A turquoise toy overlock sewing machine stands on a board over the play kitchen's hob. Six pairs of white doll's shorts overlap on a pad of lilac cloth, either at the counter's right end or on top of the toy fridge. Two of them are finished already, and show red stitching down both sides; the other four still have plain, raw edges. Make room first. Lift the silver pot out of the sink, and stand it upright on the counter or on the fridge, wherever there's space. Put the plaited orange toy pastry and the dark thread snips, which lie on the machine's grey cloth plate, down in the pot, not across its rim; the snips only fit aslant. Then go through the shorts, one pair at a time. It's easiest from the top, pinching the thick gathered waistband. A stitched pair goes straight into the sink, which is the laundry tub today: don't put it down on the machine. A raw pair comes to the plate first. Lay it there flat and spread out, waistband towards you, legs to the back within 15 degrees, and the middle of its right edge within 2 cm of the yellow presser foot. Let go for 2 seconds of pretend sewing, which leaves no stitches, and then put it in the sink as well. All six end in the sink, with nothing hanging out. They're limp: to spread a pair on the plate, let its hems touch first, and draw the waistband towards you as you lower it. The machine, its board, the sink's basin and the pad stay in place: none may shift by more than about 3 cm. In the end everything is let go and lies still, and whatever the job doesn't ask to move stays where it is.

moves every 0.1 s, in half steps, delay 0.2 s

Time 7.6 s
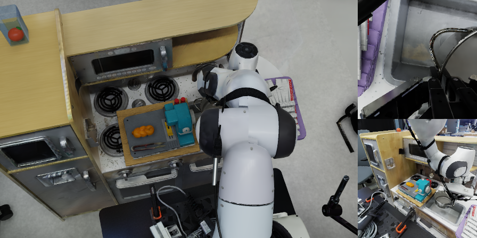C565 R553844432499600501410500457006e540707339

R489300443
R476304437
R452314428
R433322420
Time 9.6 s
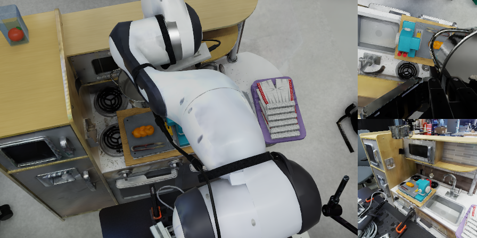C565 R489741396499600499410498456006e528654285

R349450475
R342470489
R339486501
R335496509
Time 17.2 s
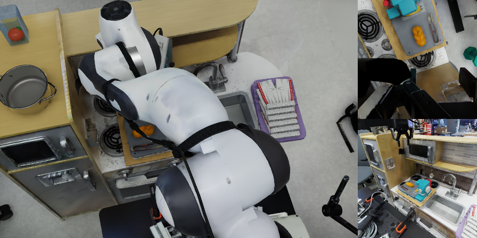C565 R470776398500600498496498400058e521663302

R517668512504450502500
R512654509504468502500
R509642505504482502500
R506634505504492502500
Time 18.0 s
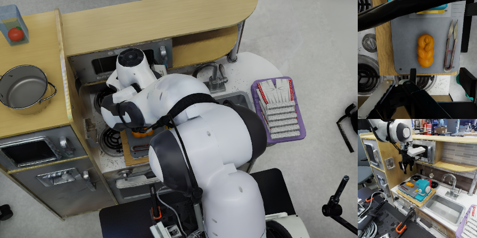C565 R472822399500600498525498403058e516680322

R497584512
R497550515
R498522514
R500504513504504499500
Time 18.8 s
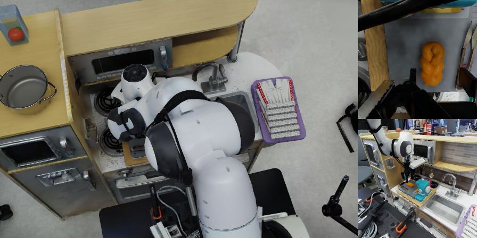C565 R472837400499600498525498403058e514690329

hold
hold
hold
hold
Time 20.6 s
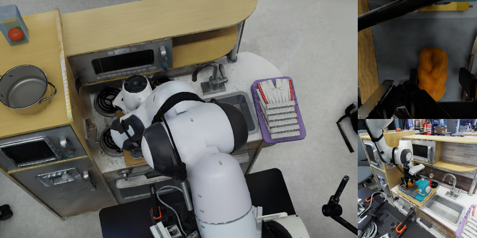C565 R472847398500600499525499403058e512696332

R494504515501500502460
R496504511500500500460
R496506505500500500460
R498506501500500500460
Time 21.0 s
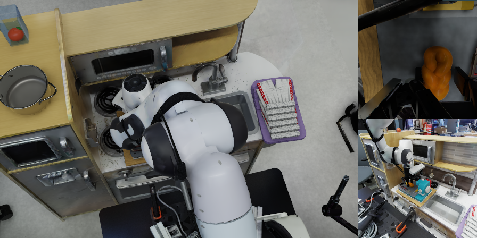C565 R472847400500600500525500403040e512697332

R499506498499500498460
R500506497499500498460
R500506497
R500506497
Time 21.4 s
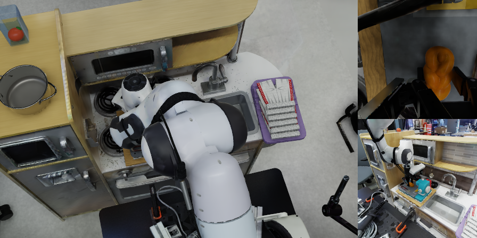C565 R471847401500600501525501403040e512696332

R502506496
R502484496
R502464496
R501420494
R501376492
R499332483497510500490
R499306470497518500490
R504296454496524501490
R507296441494528502490
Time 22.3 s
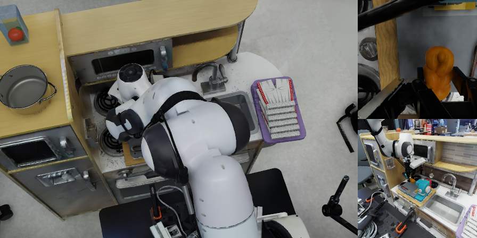C565 R469832405501600502522502403040e513688327

R508302435494528502490
R510306434494528502490
R510310434495528504490
R510314434495528504490
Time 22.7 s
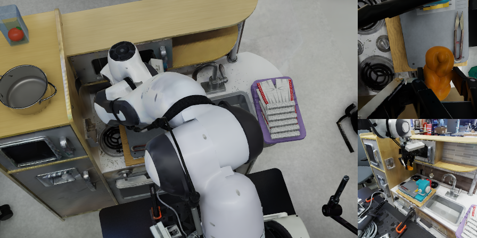C565 R468804403501600502509502400040e516674315

R508316435495528504490
R506318437495528504490
R505320438497528502490
R503320442497528502490
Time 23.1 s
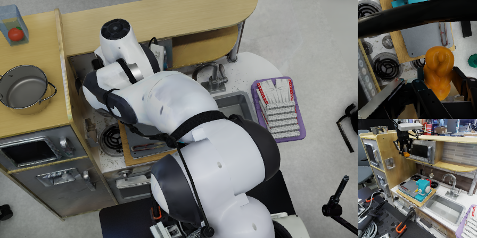C565 R468778399501600502495502400040e520663302

R491322446495530504490
R482322451495530504490
R450336452495530504490
R423348456495532504490
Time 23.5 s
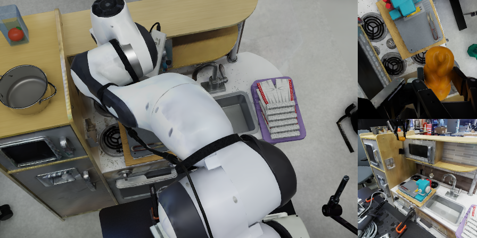C565 R468752395501600502480502402040e522657291

R385382460495532504490
R359408465495532504490
R341442474492530503490
R332464486493528501490
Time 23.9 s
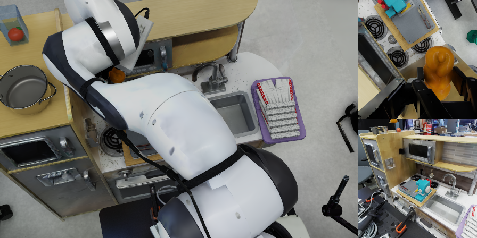C565 R454731390500600503464503407040e520657289

R329478496493526501490
R329482501494526499490
R330478503494526499490
R330474503494526499490
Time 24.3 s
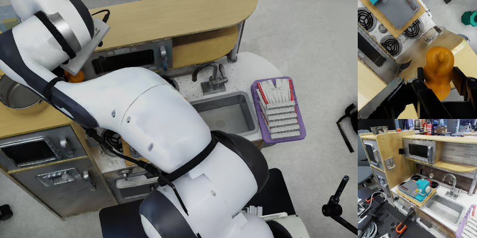C565 R429727387500600502450502413040e510663297

R353492500496522501490
R373508503497520502490
R418532505497512502490
R457552503497506502490
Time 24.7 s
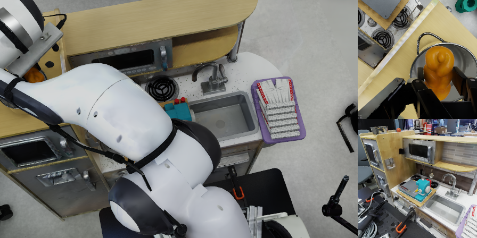C565 R407727386501600502440502420040e497675306

R487564500
R500564497
R508560491
R513556487
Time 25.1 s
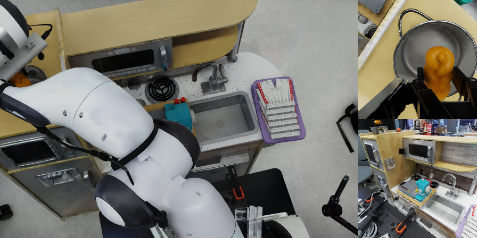C565 R401737388501600501437501422040e491683310

R515552483
R516550482
R518542481
R518536481
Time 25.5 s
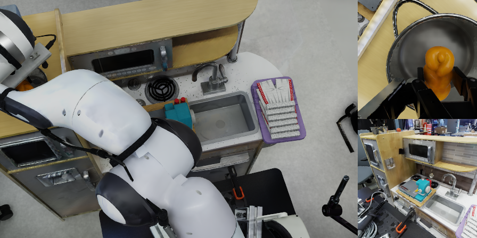C565 R400748389501600501437501422040e491683310

R521516481
R519500482
R519492482498498501514
R519492482498498501508
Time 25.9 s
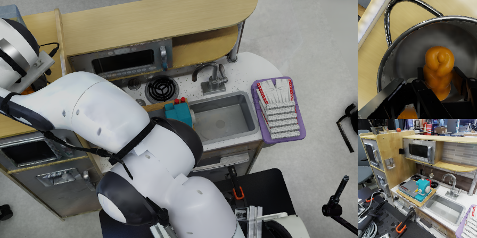C565 R400753388501600501437501422040e492683311

R519492482498498501508
R519492482
R516494482
R514498479
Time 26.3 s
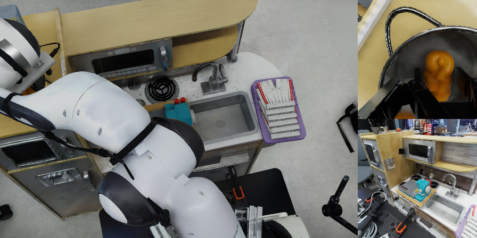C565 R400753389500600502437501422048e493681310

R508506481
R505512486
R499512493
R499510498
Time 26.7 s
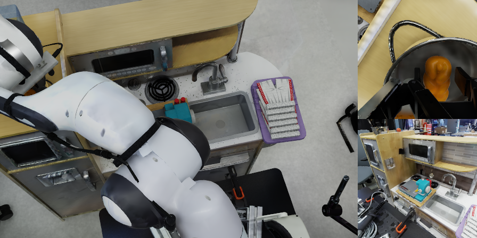C565 R402751386500600501437501422048e495678308

R497510500
R497510500
R498508501
R498486501
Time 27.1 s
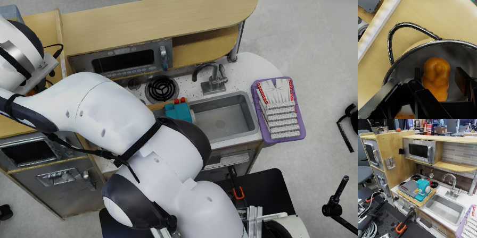C565 R402751386500600501438500422048e495678308

R498464501
R498416501
R498368501
R541362501500494500492
R584378501500486500492
R631426499500478500494
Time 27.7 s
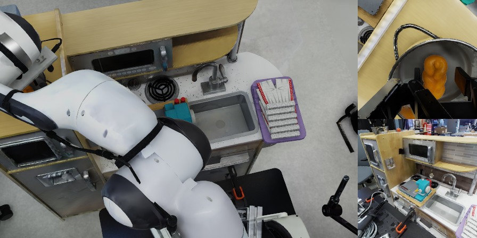C565 R404741386500600500439500421045e497676307

R666464495499474498500
R687490489499470498500
R689502482502470499500
R688508478503468500500
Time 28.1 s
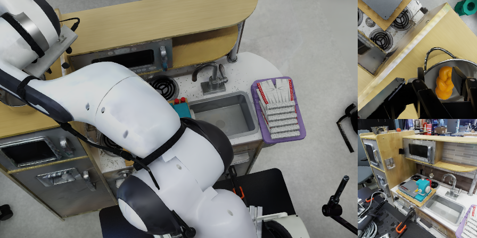C565 R424733388500600498449499414039e507667302

R684512476506468501500
R675534478506464501500
R665554481507462502500
R635590484507462502500
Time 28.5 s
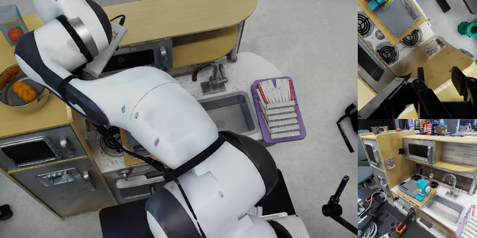C565 R451737387501600497464498407039e519658292

R608616489505462504500
R569638492504462502500
R542650498504464502500
R518654504505464504500
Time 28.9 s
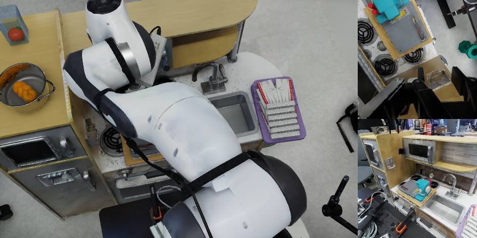C565 R471755385501600498482498402039e524655285

R505658514507466502500
R502660522506466501500
R504662528506466501500
R502658532504468499500
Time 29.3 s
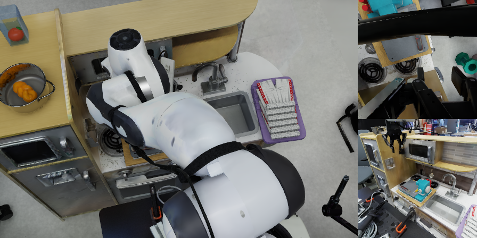C565 R474780382500600498499498400039e523657291

R500656536504468499500
R495646536504478499500
R491636537506486501500
R489630539506492501500
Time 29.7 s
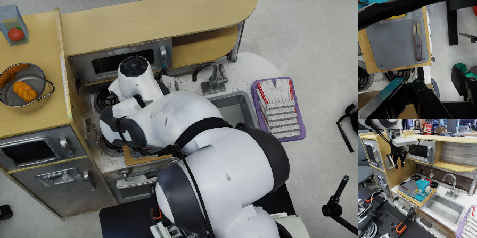C565 R476805381500600497513497401039e521664303

R488628540507494499500
R486626541506496498500
R480626543506496498500
R477606546506498498500
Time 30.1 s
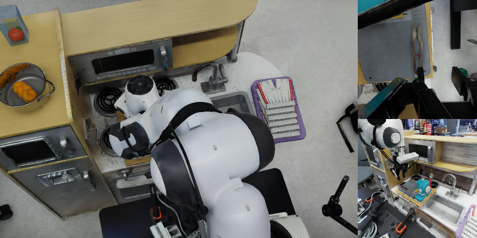C565 R478825380499600497515498401039e518673315

R476588547506498498500
R477554548506500498500
R478526547508500497500
R478508547508500497500
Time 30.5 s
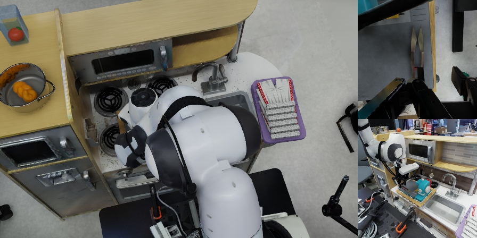C565 R478839380499600497516497401039e515681323

R480500543508500497500
R481498540508500497500
R482500539508500497500
R485500532506500498500
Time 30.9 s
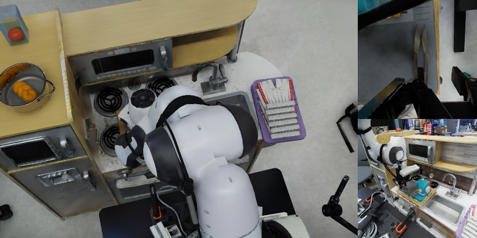C565 R477840382499600498516498401039e514684324

R488502524
R495504514
R501502507
hold
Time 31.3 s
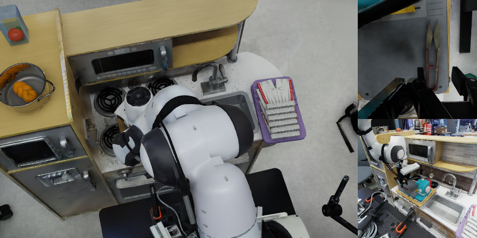C565 R475840386500600500516501401039e512685325

R503498498
R502496496
R501496494
R501496494
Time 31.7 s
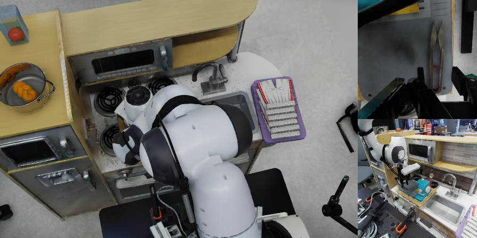C565 R475841386500600500516500401039e512685325

R501496494
R501496494
R502496496
R500496497
R500496497
R500496497
R500496497
R500496497
R500496497
R500496497
R500498497
R499498496
R501500494
hold
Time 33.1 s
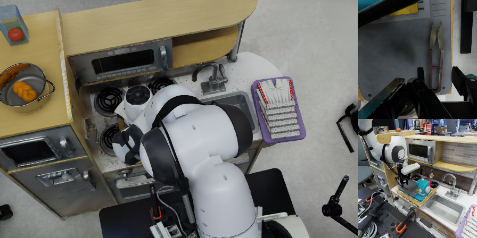C565 R475840386500600500516500401039e512685325

hold
hold
hold
hold
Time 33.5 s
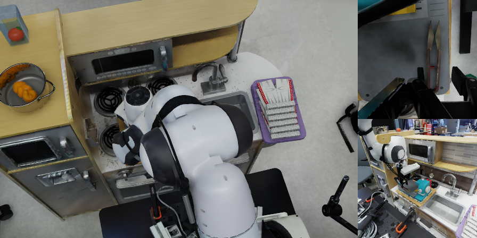C565 R475840385500600500516500401039e512685325

R495512504500498500500
R492526503500496500500
R491536505
R492544506
R492550509
R491550515
R489542519
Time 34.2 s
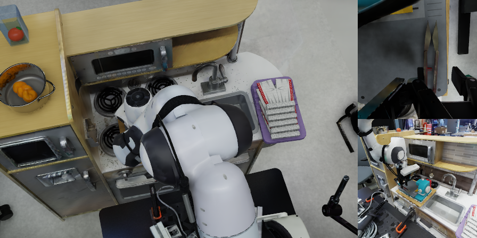C565 R475843384501600498517498401039e512686326

R489534521
R490526523
R490522523
R492520522504498502461
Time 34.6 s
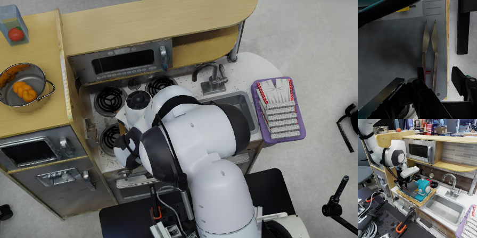C565 R475845383500600498517498402039e512688327

R492520522504498502461
R494518518503498500464
R497516512503498500474
R500516503502498499483
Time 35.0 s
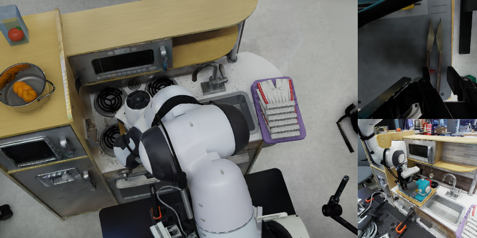C565 R474846386499600500517500402017e511689327

R500516497499498498493
R502516496
R502514496
R502514496
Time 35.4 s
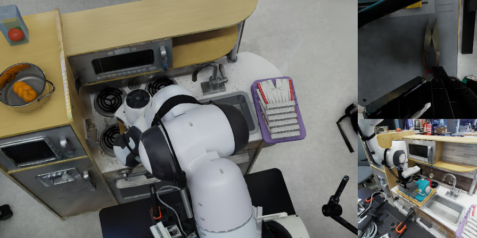C565 R474846386499600500518500402000e511690328

R502514496
R502500496499500498539
R502484496499500498539
R504468495499500498536
R504450495499500498527
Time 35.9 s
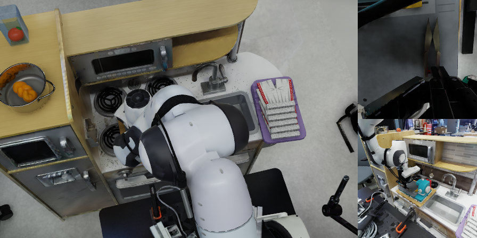C565 R474846387499600500518501402012e511689328

R504450495499500498518
R504454492499500498509
R506464485
R507472479
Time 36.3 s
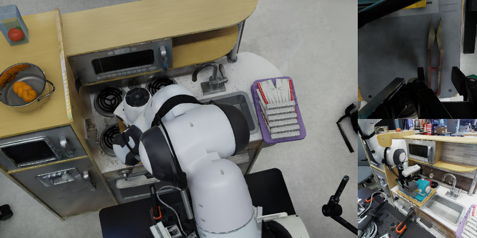C565 R473843389499600502518502402040e512689327

R507476477
R507476477
R505478481
R505480486
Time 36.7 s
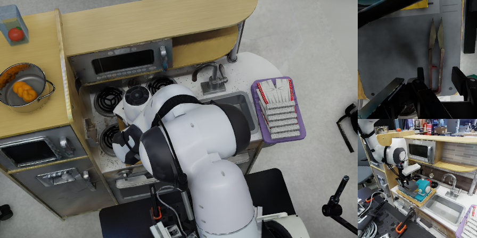C565 R474842388499600501518501402040e512687326

R504488492
R502496496
hold
R498506501
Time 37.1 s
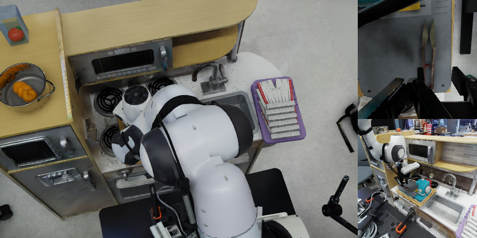C565 R474839386500600501518500402040e512685325

R498506504
R498506504
R496506505
R496506505
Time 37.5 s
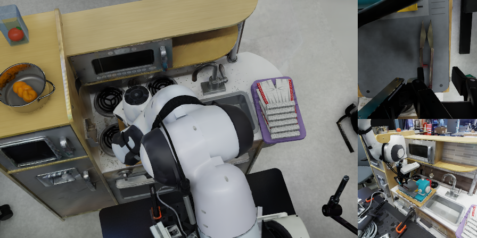C565 R475839386500600500518500402040e512684324

R496506505
R496506505
R496506505
R496506505
R496504505
R498502507
R498502504
R498500504
